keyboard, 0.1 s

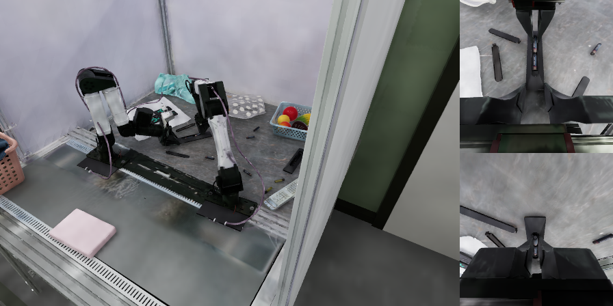R -135 872 1226, 17 98 7, 37 0 -93, 9. L -260 884 1177, 86 38 34, 37 0 -93, 44. Camera 902, 0 64 77, 100 0 0

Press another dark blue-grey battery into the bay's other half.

R> x9 L> x44
